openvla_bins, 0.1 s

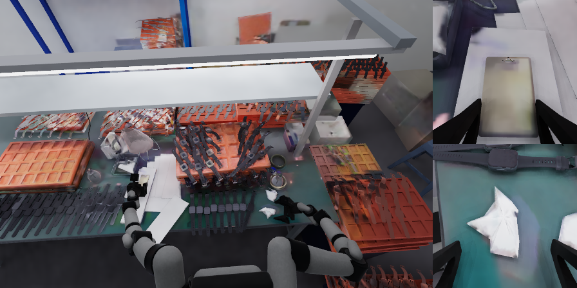R 329 365 1177, -74 29 60, 21 -76 62, 89. L -447 241 1289, 7 -29 95, 100 6 -5, 53. Camera 1179, -1 -63 -78

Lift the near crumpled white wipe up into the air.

128 128 128 128 128 128 255 129 129 128 129 130 128 138
